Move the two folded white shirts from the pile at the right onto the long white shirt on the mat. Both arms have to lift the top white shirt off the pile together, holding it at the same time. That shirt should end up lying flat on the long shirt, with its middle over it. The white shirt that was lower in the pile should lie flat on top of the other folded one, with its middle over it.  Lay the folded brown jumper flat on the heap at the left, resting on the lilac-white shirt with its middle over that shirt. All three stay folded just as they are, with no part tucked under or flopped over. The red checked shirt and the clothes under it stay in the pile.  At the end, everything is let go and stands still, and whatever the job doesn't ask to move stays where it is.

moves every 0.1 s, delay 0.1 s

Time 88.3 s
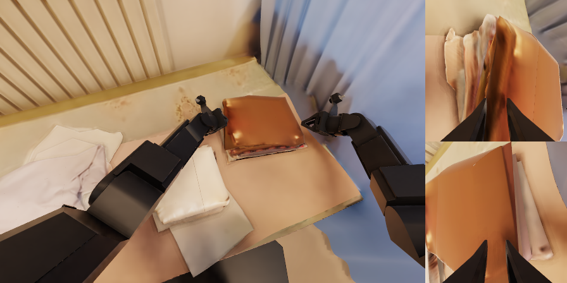C559 R585648357452570552585553506021e605590258 L511653366552563557574433507024e451593276

R490500502499501504500 L486498502
R490500502500501503500 L488498502
R491499503 L490499502
R491500502 L490499502e492498501
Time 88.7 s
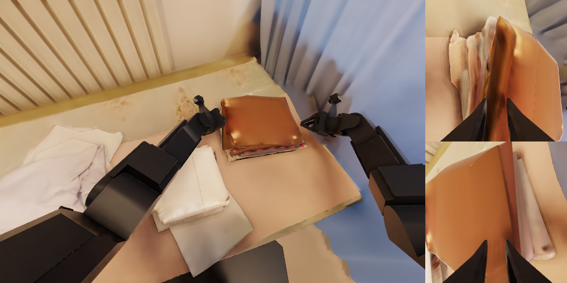C559 R584648357452570552584554504021e604590258 L509653366552563557574433507024e449594276

R492500501 L490499502e492498501
R497499500 L489499503
L493499503
L498498502
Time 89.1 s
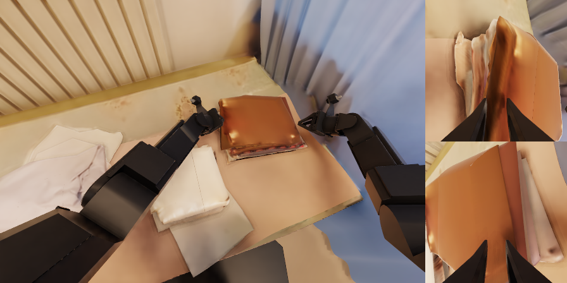C559 R582648358451570552583556504021e603591258 L507653366552563558573432508023e448593276

hold
hold
hold
R499498501
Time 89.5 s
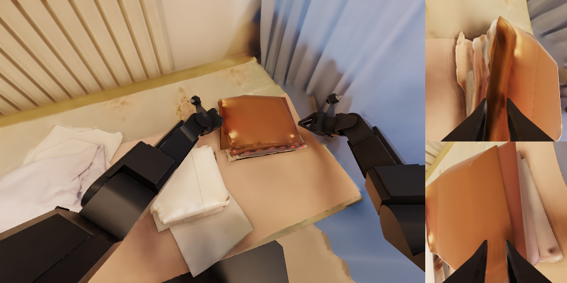C559 R582648358451569552583556504021e603591259 L507653366552563558573432509023e447593276

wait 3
R497505508500499501500
R495511515
R496517518498499500500
R495519512497498499500
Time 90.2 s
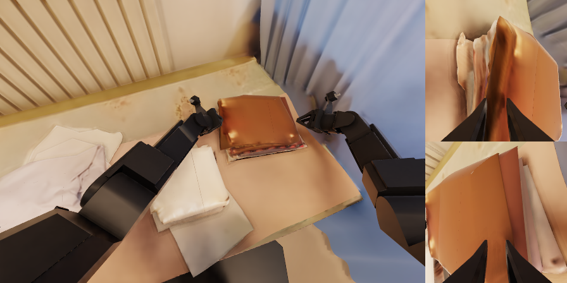C559 R581648362449567554582557506021e602589263 L506653366552563558573432509023e447593276

R498521506496499499500
R500518500496499499500
R501516498496500499505
R501514499497499499505
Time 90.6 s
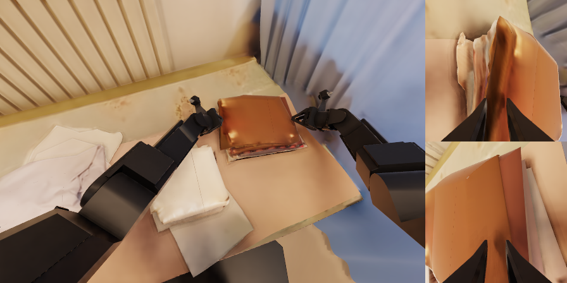C559 R579652367448567553582557507022e600585273 L506653366552563558573432509023e447593276

R499514499497499499500
R500512499497500499500
R499512497
R500515495497499499500
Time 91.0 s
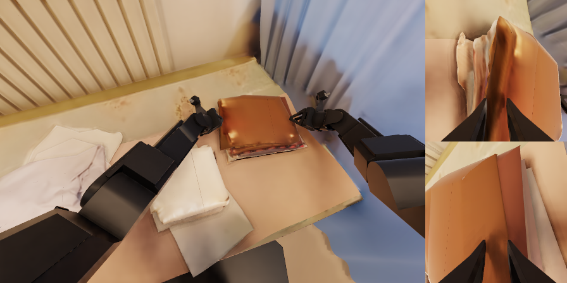C559 R579655368448567553581558507025e598582278 L506653366552563558573432509023e447593276

R501513496497500499500
R501510496497500499500
R501508494497499499500
R501507493497499499500
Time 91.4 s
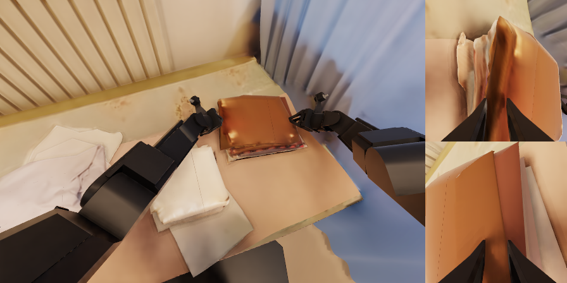C559 R578657368448567553581558507026e597578283 L506653366552563558573432509023e447593276

R501504496e500502497
R501503497
R500501499499503503500
R501506494
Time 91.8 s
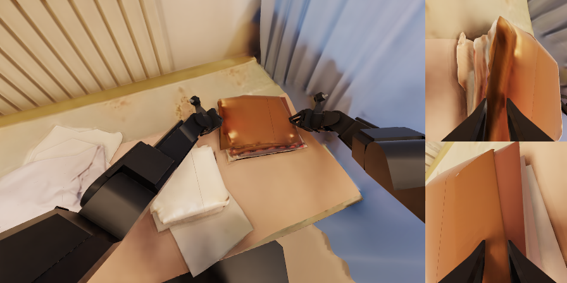C559 R578657368448567552581558507026e597578284 L506653366552563558573432509023e447593276

R500501498
hold
hold
hold
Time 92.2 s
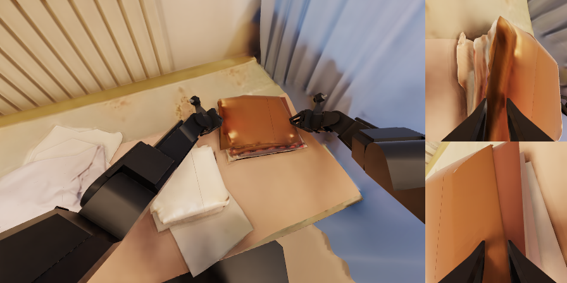C559 R578658368448568551582557507026e597578283 L506653366552563558573432509023e447593276

hold
hold
hold
hold
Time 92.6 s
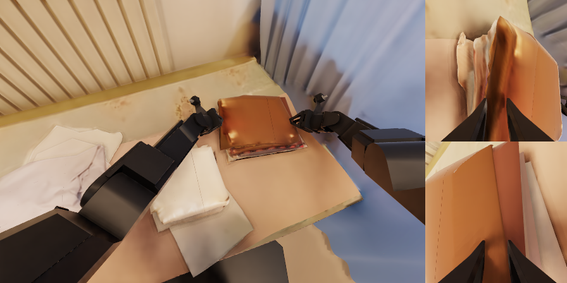C559 R578658368448568552582557507026e597579283 L506653366552563558573432509023e447593276

R500501499500500499474
R500500499500500500474
R499502497499499500487
R501503497499500500491
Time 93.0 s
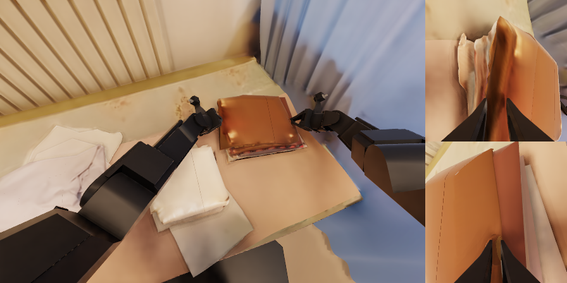C559 R578657368449568552582557507009e597579282 L506653366551563559573432509023e447593275

R501503498499500500492
R501502498499500500492
R501502498e500502498
R500501498e500504495
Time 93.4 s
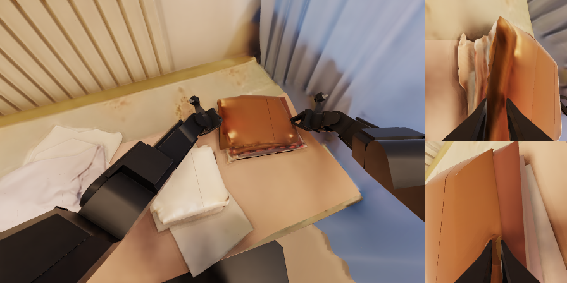C559 R578657368448568551582556509009e597578283 L506653366551563558573432509023e447593275

R499501499499504503492
R499502499
Re501497502
Re502495504 L500500499500500500490
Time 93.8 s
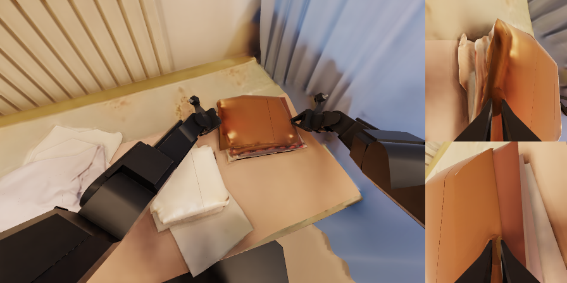C559 R579657368448568552582557507009e596580281 L506653366551563559573432509010e447593275

R501502497499497497492 L501500499500500500491
R502500498 L502500499500500500491
R502500498 L502500499500500500491
R502500498 L502500499
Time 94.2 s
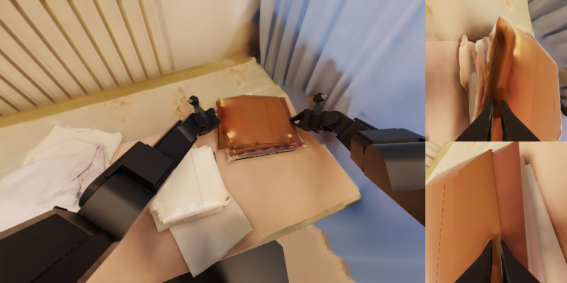C559 R578657368448567553582557507009e596579283 L505653367551563559573432509009e447593275

R503500498 L502500499
R503500498 L502499500
R503501498 L502499500
R503488498 L502488500
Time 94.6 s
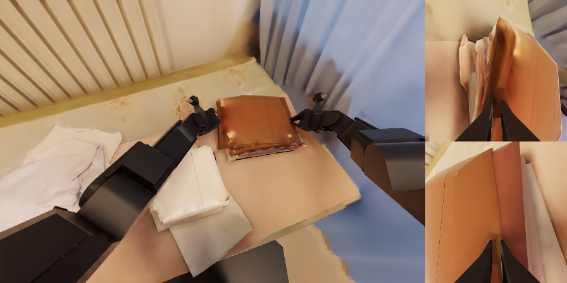C559 R578657368448568552582557507009e596580281 L505653367551563559573432509009e446593275

R502475499 L503478499
R499461500505500501492 L503465501
R498448507506499500492 L497465500
R498438514508500500492 L492463502
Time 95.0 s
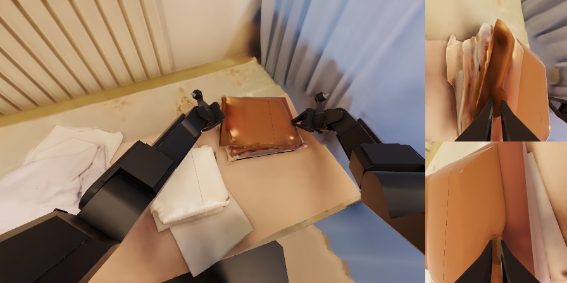C559 R577653361450573547582557501009e594588268 L509644364554563556572431508009e444594274

R499431518510500501492 L488464504
R492430519510500501492 L479465504503499501491
R486432518509500500492 L472466503502498501491
R473446517509500501492 L458478503502497502491
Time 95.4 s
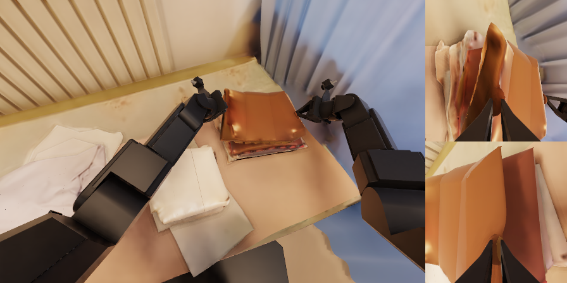C559 R576638360450574546583555502009e594592261 L509630363555562556572431507009e441594273

R461460518510499502492 L451489502502497501491
R457472514507498502492 L447501499499496502491
R459477512506499502492 L447507497498496502491e474502482
R461478513507499501492 L449505498499496501491e475502482
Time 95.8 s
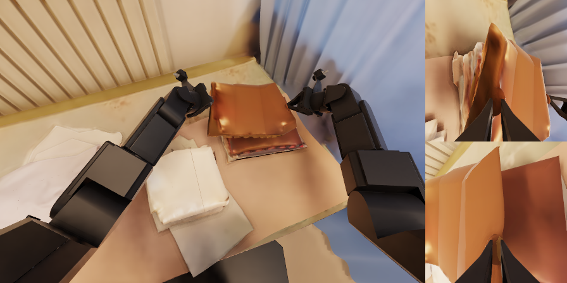C559 R564631365448572546583556505009e590595264 L497624365552562559572431508009e434594270

R459478514507498501492 L447505499500496501491
R472479513506499502492 L459506499500497502491
R472479513506499502492 L457506499499496503491
R468481512506499501492 L456503499500497501491
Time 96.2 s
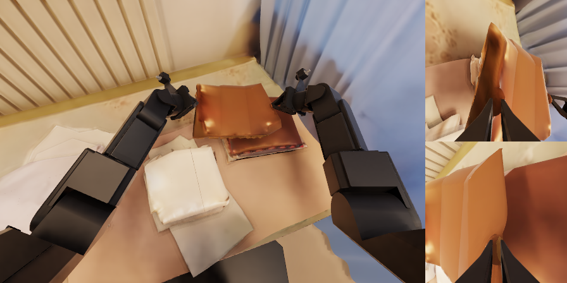C559 R552631365447572545582556507009e584597265 L484625364551562560572431509009e427594266

R457480513506499501492 L445503500500496501491
R469479512506499502492 L454506499499495503491
R471478512506499502492 L458505499499496502491
R469479513506499501492 L456502500500497501491
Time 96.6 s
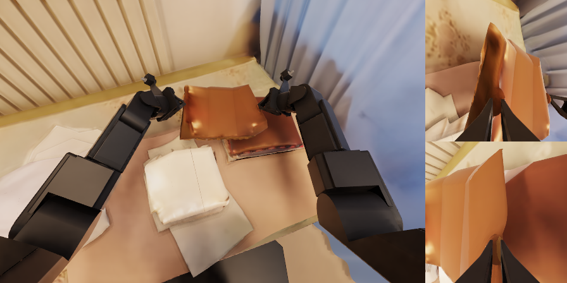C559 R540632365446572544582556508009e577598266 L474626363551562560572431510009e421593262

R458479514506498502492 L442503501500495502491
R467478513506498502492 L453506499499495503491
R471479513505499501492 L455508499498495503491
R468482513505500501492 L453505499499496501492
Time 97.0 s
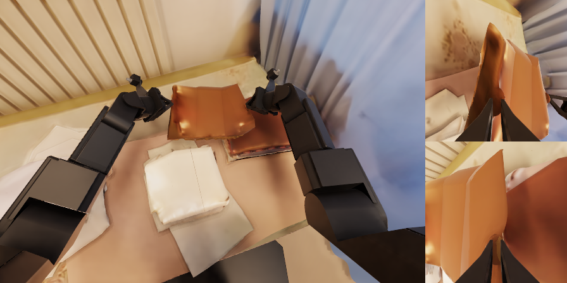C559 R529632366446572544582556510009e571599268 L463625363550561561572431510009e415591259

R456481513505499502492 L441506498499495502492e481494487
R469480513504498502492 L450509498498495503492e486496489
R472481513504499502492 L455508498498495502491
R469483514505500502492 L453506498498495502492
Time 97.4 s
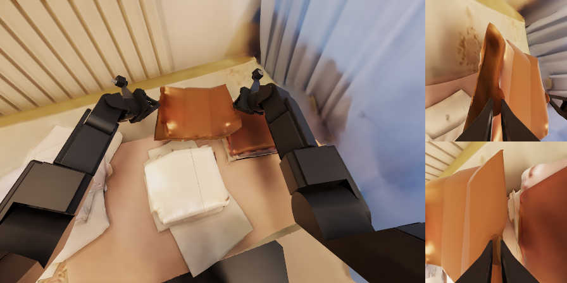C559 R518632366445571544582556511009e565599269 L452626362550561562571431511009e412590257

R459483512505499502492 L443505498499495502492
R469481512504499502492e492490516 L452506497498495502491
R475480513504499502492e497489517 L457507497498495503492
R480482513505498500492 L464504498499496502492
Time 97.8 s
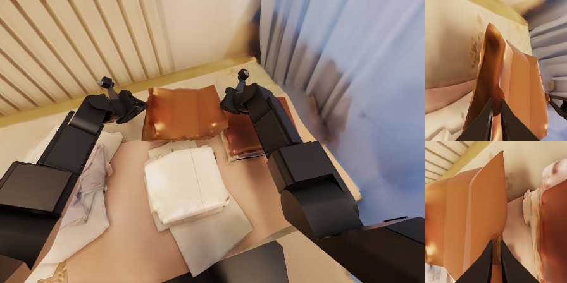C559 R505632366444571543581557512009e560597272 L441626361549561563571431512009e407588255

R483484512504499501492 L462504498499496501492
R484484512504500501492 L464503498499496502492
R483482511504500501492 L466503498498496502492
R487481511504500502492e501491512 L472502499499496502492
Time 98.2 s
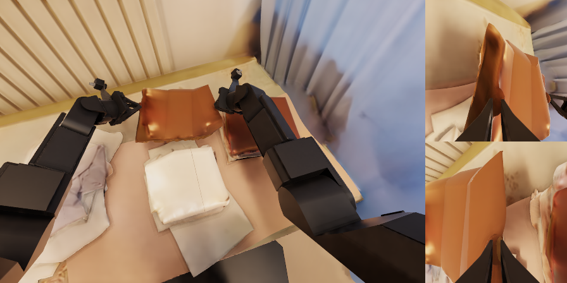C559 R500633365445571543582556512009e556596272 L434627360549561562571431512009e402587254

R490481512505500502492e505491513 L472501499499496502492
R492481513505499500492 L473500499499496502492
R497483513504500500492 L472501499499496501492
R496484513504501501492 L472501499500496501492
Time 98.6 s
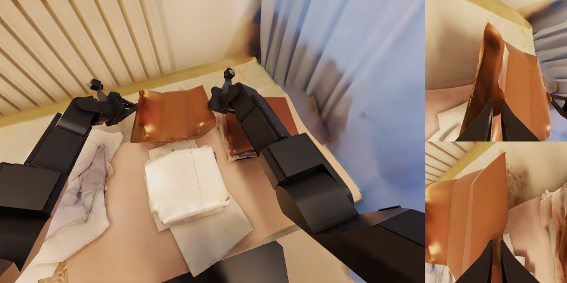C559 R495632365444571543582556513009e555595274 L432627360549562562571431512009e401586254

R494484512504500502492 L472501499500496502492
R496483512504500502492e505492511 L475500499499497502492
R498482513504501501492e505492510 L477500499499497502492
R500481513505500500492 L479500500499497502492
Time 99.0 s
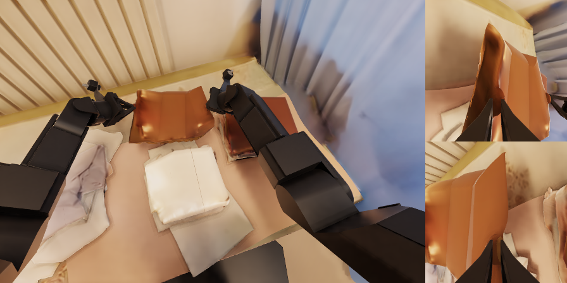C559 R493632365443571542581557512009e555594275 L429628360548562562571431513009e401586253

R504482513505501501492 L481499500500497501492
R504482513505501501492 L481499500500497501492
R505483513504501501492 L481499500500497501492
R505485512504501500492 L484499500500497502492
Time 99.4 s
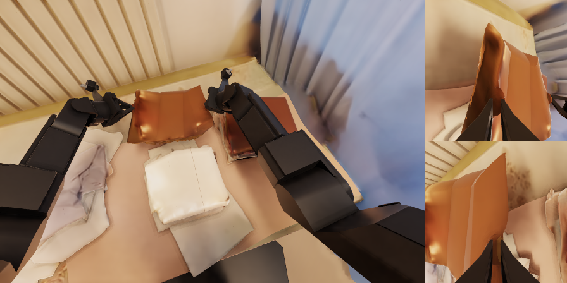C559 R492631365443570543581557514009e555594275 L427628360548562562571431513009e400585253

R505488509503501500492 L491500499
R503493505 L497500500
R502496503
R501496502
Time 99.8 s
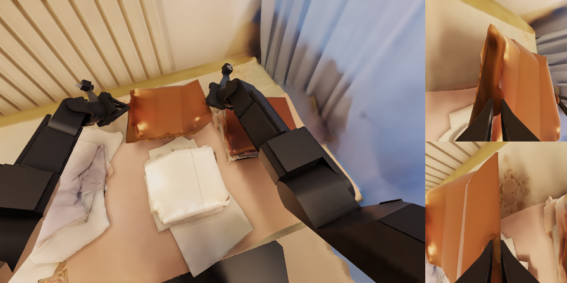C559 R493629367443569545581557515009e555593276 L425627360546562564572432515009e399585253

R501497502
R501497502
R501498501
hold
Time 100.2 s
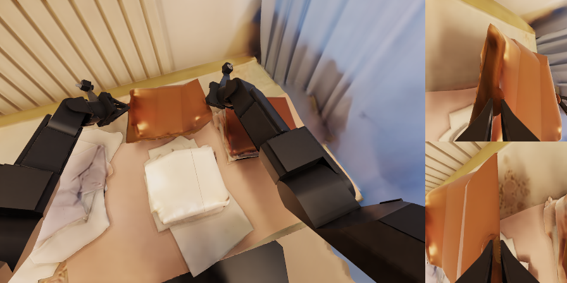C559 R493628368443569545581557515009e556593277 L424627360546562564572432515009e399585253

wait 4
B501498506
B501497511
B502495517
B502494518
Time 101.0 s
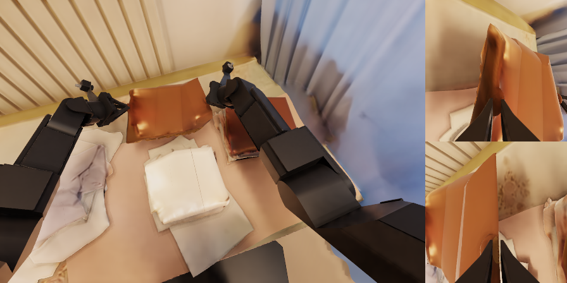C559 R493628369443569544581557517009e558593280 L424628360544562565571432516009e401584252

R498500499 B502494520
B501494520
R498500499 B501494520
B501494520
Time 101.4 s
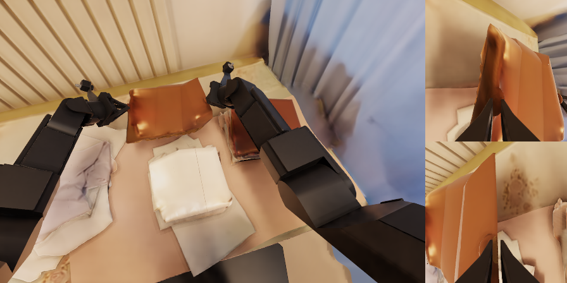C559 R493628368443569545581556515009e556593277 L424628360545562564572432515009e399584252

B501494520
B501494520
B501494520
B501493520
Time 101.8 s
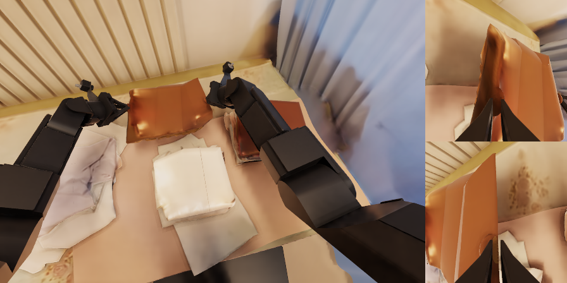C559 R493628368443569545581556515009e556593277 L424628360545562564572432515009e399584252

B501493520
B501493520
B500494520
B500494520
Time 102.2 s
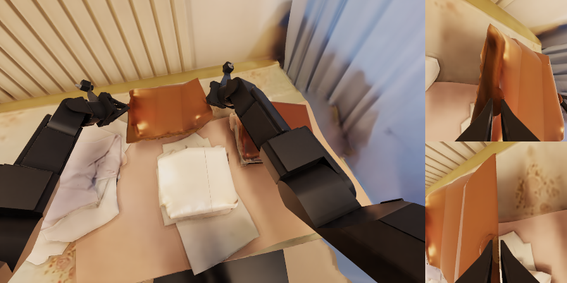C559 R493628368443569545581556515009e556593277 L424628360545562564572432515009e399584252

B500494520
B501494520
B501494520
B501494520
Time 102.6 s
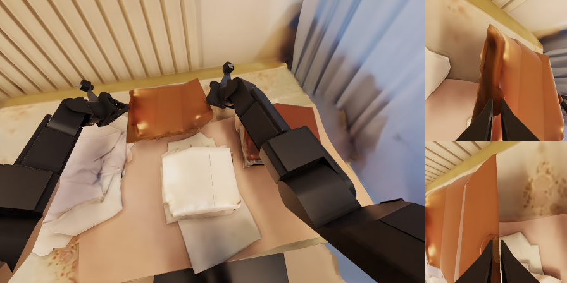C559 R491626367443569545581556515009e554591276 L422626359545562564572432515009e397583251

B501494520
B501494520
B501493520
B501493520
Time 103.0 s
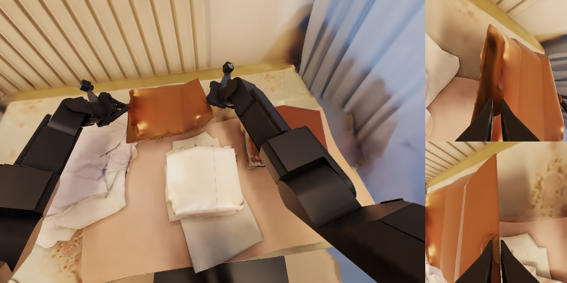C559 R491626367443569545581556515009e554591276 L422626359545562564572432515009e397583251

B501493520
B501494520
B501494520
B501494520
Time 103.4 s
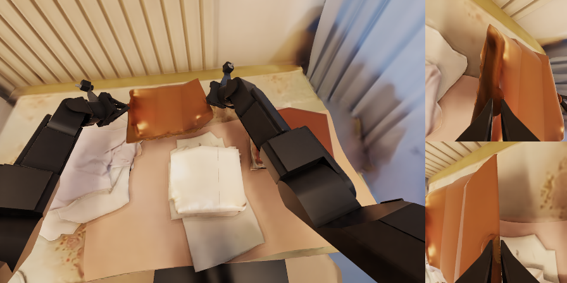C559 R491626367443569545581556515009e554591276 L422626359545562564572432515009e397583251

B501494520
B502494520
B502494520
B502494520
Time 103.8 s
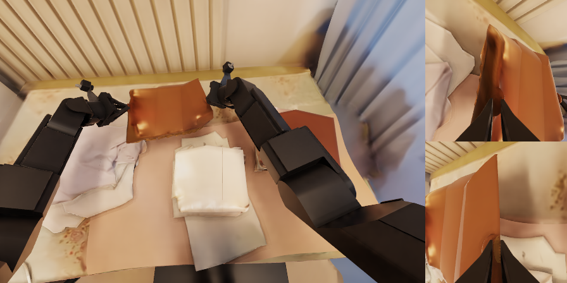C560 R495630367443569545581556516009e559595277 L426630359545562564571432516009e402587251

B502494520
B502494520
B502494520
B502494520
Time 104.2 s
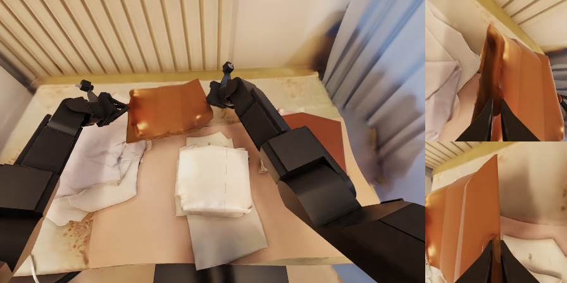C560 R495630367443569545581556516009e559595277 L426630359545562564571432516009e402587251

B502494520
B502494520
B503494520
B503494520
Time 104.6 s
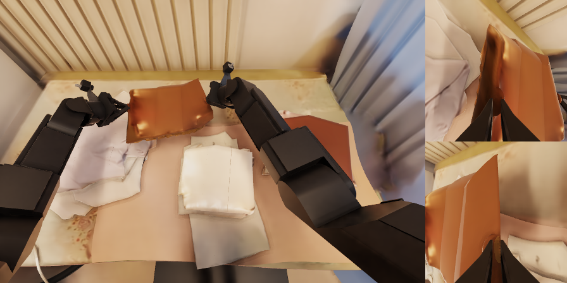C560 R495630367443569545581556516009e559595277 L426630359545562564572432516009e402587251

B503494520
B502494520
B502494520
B502494520
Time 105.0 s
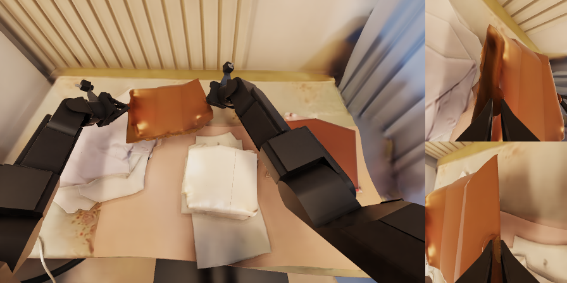C559 R491626368443569545581556516009e555590278 L422625360545562564572432516009e398582252

B502494520
B502494520
B502494520
B502494520
